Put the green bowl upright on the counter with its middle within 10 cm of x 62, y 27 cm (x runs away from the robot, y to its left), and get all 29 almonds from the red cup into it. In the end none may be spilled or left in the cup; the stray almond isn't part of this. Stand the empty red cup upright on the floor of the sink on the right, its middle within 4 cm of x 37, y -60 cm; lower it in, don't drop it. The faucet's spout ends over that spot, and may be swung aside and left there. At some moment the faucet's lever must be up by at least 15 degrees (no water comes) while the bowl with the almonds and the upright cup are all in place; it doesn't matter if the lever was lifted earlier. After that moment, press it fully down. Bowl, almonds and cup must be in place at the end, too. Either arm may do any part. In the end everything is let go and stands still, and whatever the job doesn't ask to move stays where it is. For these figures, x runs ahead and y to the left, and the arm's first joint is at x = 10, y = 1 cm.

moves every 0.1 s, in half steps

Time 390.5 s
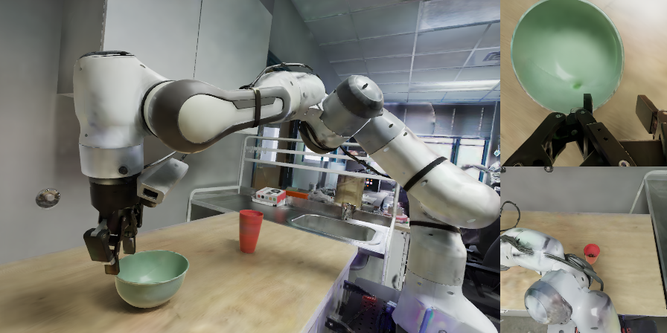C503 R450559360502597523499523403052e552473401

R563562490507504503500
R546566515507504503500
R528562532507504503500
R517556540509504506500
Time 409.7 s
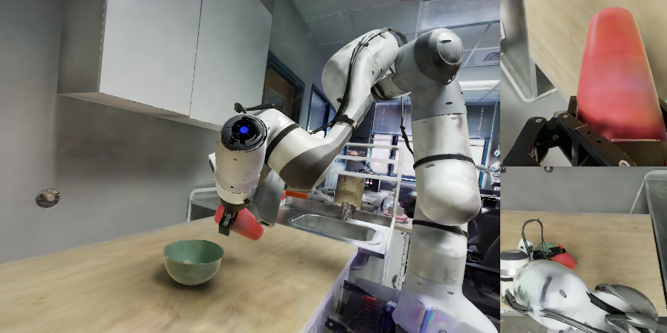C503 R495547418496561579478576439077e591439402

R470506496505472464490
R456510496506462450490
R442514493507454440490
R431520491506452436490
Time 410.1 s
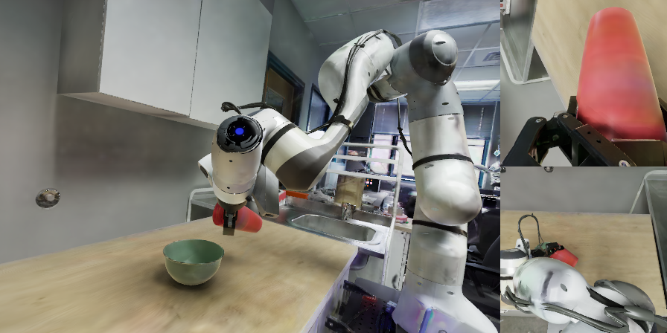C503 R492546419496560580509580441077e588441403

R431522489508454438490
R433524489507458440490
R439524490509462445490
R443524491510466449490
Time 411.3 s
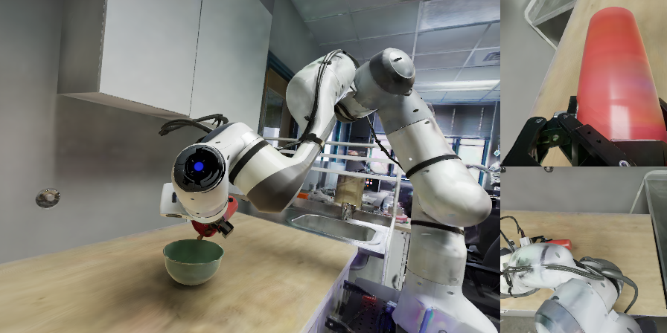C503 R480549415495546589580555476077e569453406

R460516486528484469490
R462516485530486469490
R463516483534488472490
R465516479536490472490
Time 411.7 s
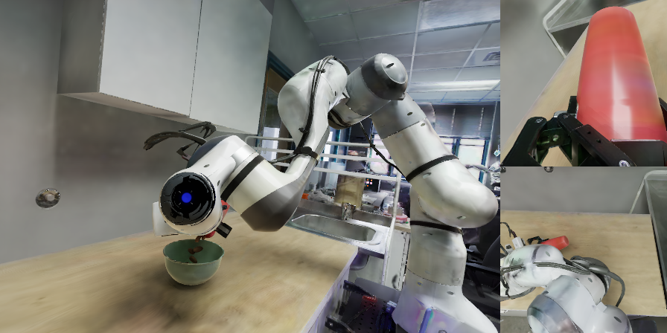C503 R478548414495533594589544489077e563459402

R466516477539492475490
R466516473543494476490
R466516475540496481490
R468518475536496484490
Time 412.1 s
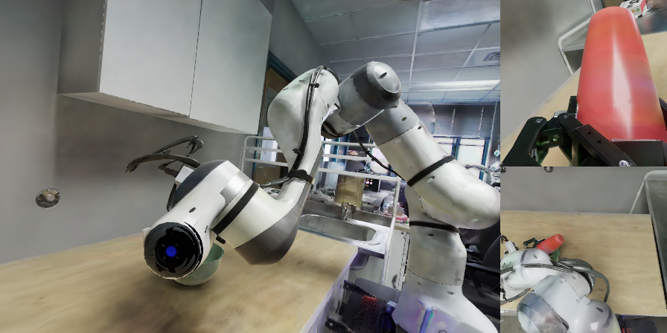C503 R477548411494516599594535500077e557466397

R471518482525498488490
R476514489516500493490
R476512495511500498490
R478510498508500500490
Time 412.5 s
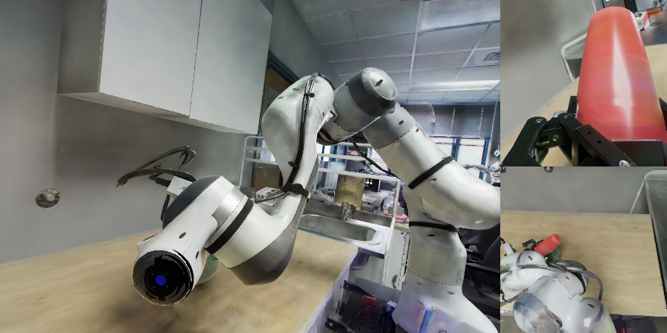C503 R476549409495510599595531501077e555470394

R480510496506498499490
R481512494506498499490
R485512493506498499490
R491510494
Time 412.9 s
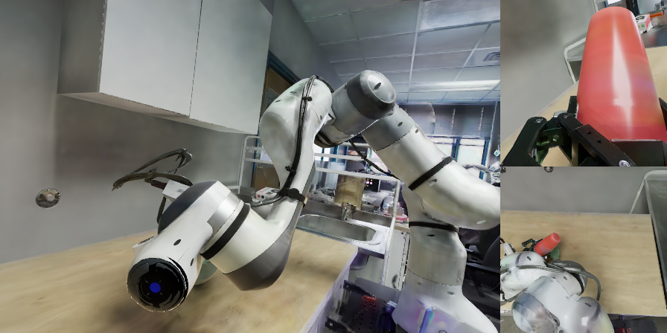C503 R474549409494508600595531503077e554472393

R494506497
hold
hold
R500496502
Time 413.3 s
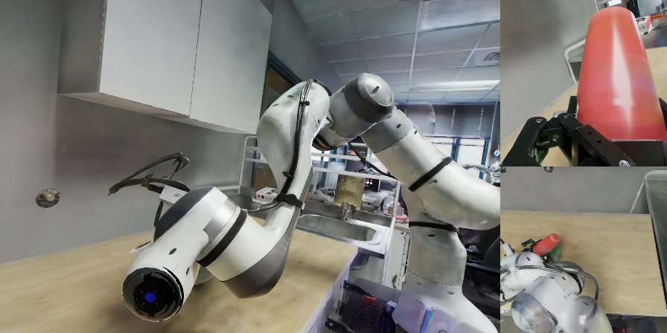C503 R473550409494507600595531503077e553474392

R502496502
R502498502
hold
hold
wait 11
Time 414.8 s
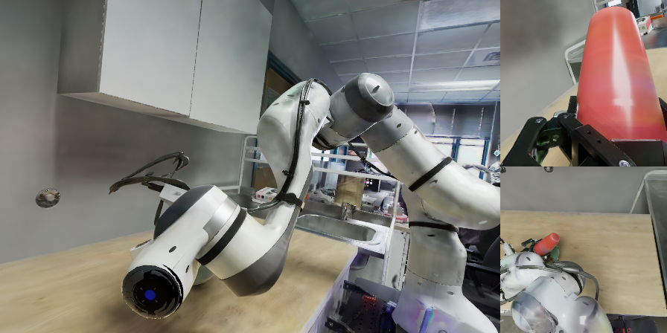C503 R473550409495506600595531503077e553473392

hold
hold
R510492514493504513490
R517482528491510525490
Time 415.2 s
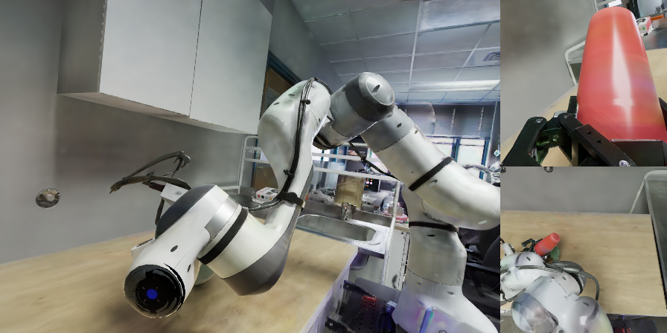C503 R473549410495506600594533503077e553472393

R536466554483522548490
R553456573475530564490
R574450594473540578490
R589446609477544587490
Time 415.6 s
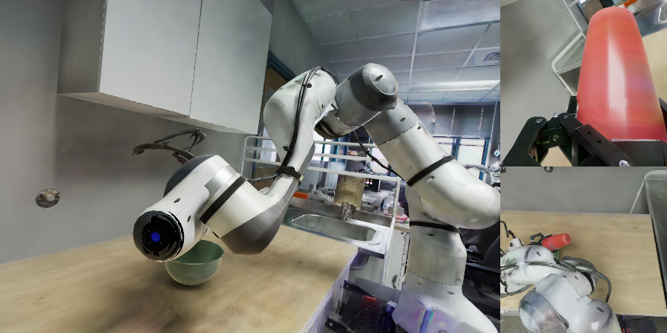C503 R480542422507515599580559486077e559464399

R607454622487550589490
R617466631495554589490
R627482633504558582490
R631492633509560579490
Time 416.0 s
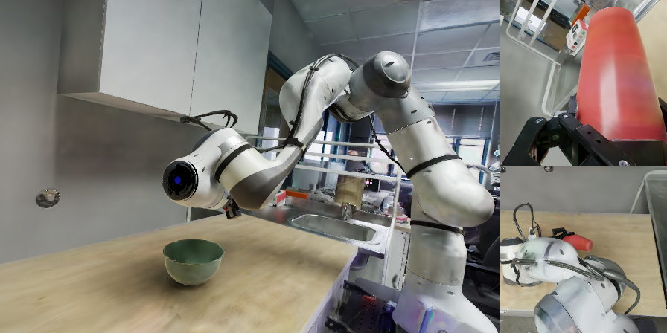C503 R496536444526523594542585468077e570453408

R631500635514562574490
R629502635517562572490
R627502635519564573490
R625502632519564571490
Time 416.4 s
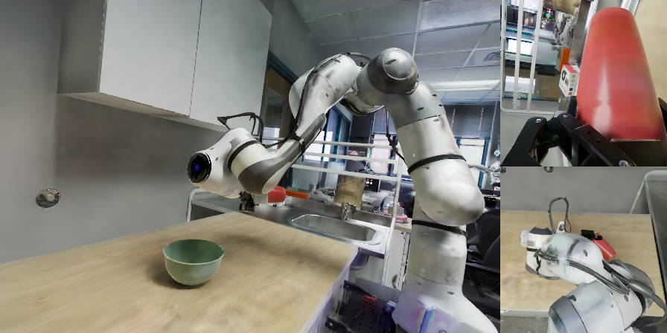C503 R515535467546527584500595470077e579447413

R626502628521564571490
R624504626523566570490
R625506624528568567490
R623510622531568563490
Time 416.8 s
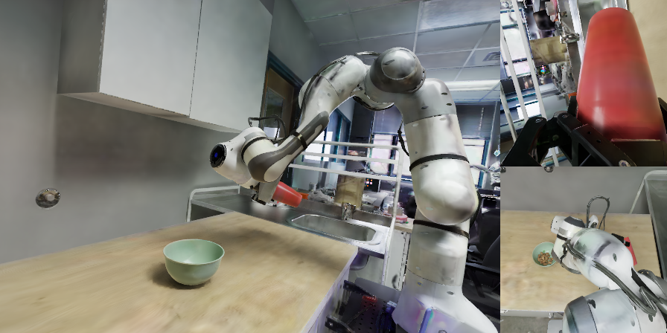C503 R536535489563534570462592490077e587443417

R621516621533570559490
R620522619538572558490
R618528617541576553490
R614530618543578551490
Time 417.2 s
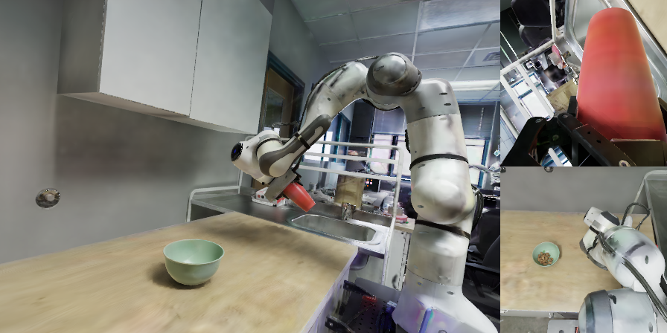C503 R558536509575540552442577525077e592443423

R607534621548580546490
R602540624551584542490
R602550626552588537490
R602558628553592533490
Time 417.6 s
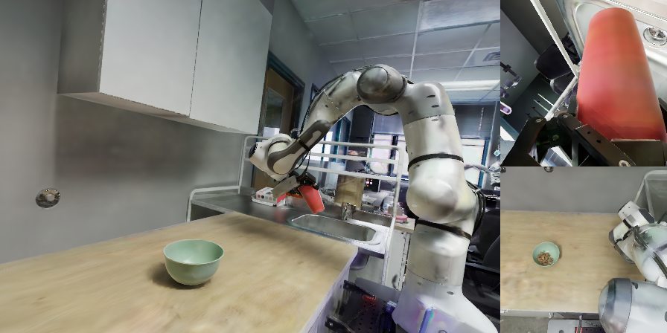C503 R577538525583544534445557561077e594445431

R601564630555594529490
R601566632556596525490
R599566631557596523490
R599566633557596523490
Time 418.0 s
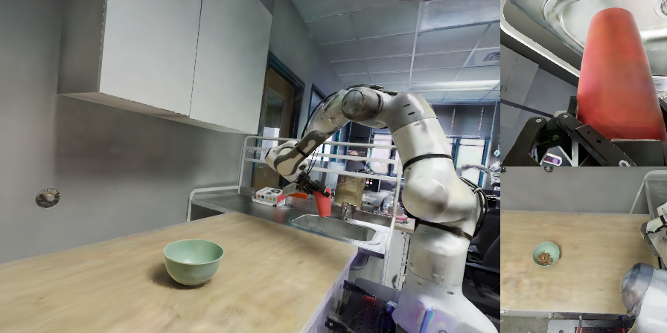C503 R599544543586551507475529592077e594454446

R592576624551590520490
R584586614546582517490
R563608587533562510490
R545624564523546507490
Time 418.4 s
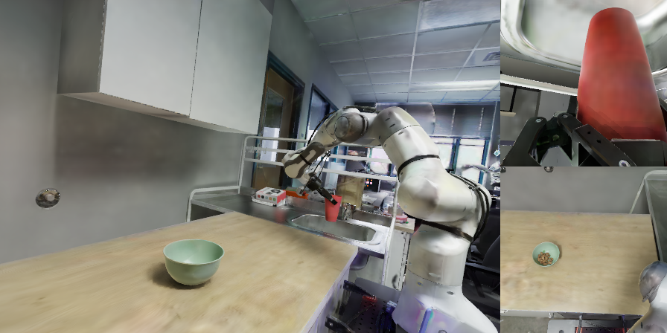C503 R618553559579560487512505599077e598469461

R531638539514528503490
R524642525510516502490
R530630516506508503490
R539614510504506503490
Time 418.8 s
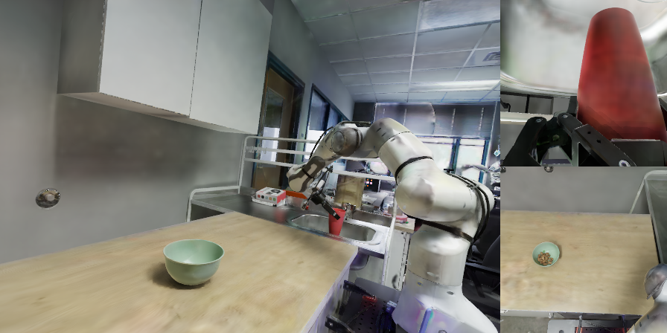C503 R628573563577561482522501597077e600480469

R552596504504504503490
R562588498
R566582494
R567580493
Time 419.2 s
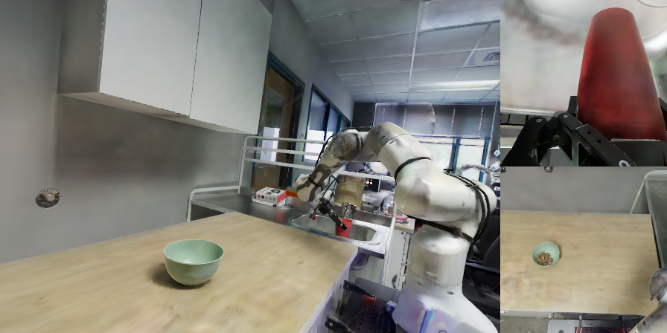C503 R639585562576562481524501597077e604483471

R554572494
R542566496
R527560499
R516554501
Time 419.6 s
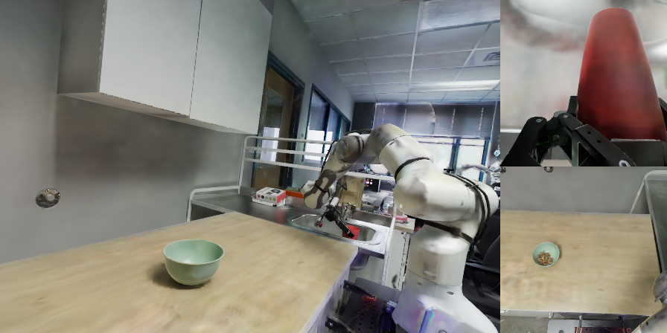C503 R647593560575563480524501597077e607485473

R505542505
R499530506
R494520509
R494516509
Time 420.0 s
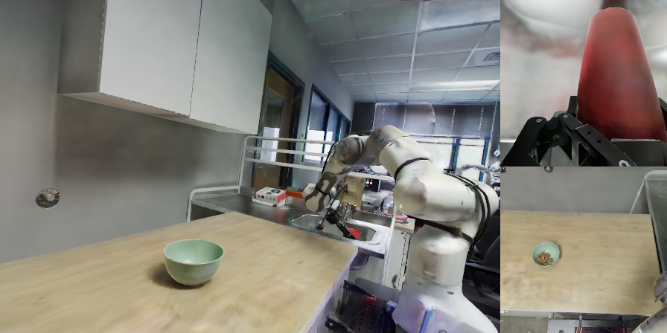C503 R648595560575563480524501597077e607486473

R494514509
R494514509
R495514507
R493512507
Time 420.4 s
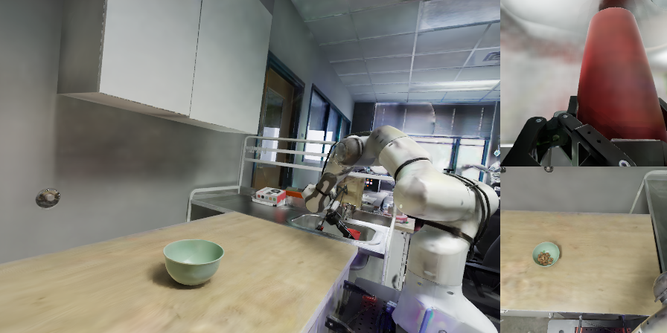C503 R648596560576563481524500597077e607487474

R493506507
R495500507
R497498507
R501496504
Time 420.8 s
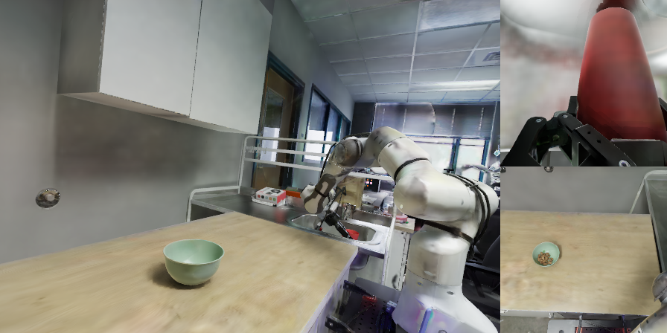C503 R647597561576562482523499597077e607488474

R502496500
R503498496
R503498496
R503498494
R503498496
R503498496
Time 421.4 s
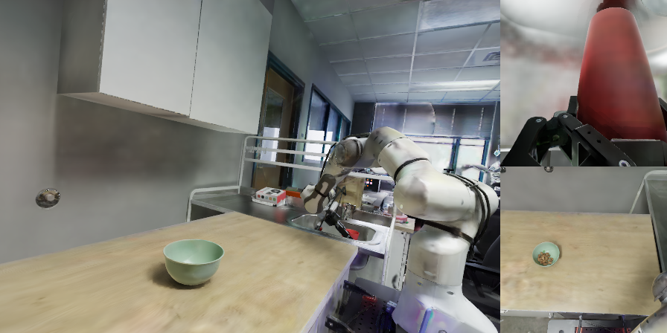C503 R648597561576562482524499597077e607488474

hold
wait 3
R500506500
R498512500
R498514500
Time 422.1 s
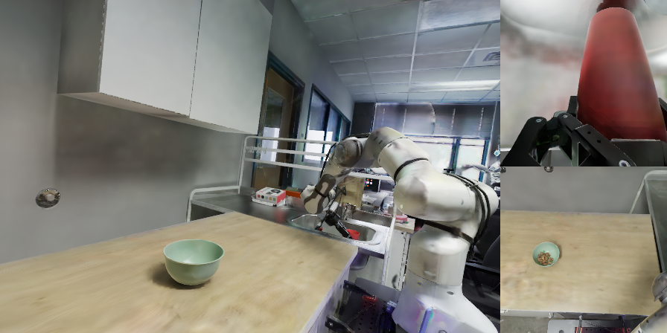C503 R648597561576562482524499597077e607489474

R498518500
R498520502
R498518502
R497520504
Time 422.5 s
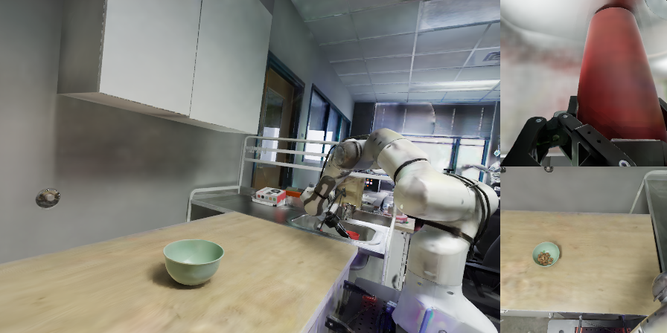C503 R648600561577561481524500597077e606490474

R497520504
R497518504
R497520504
R500500500500500500490
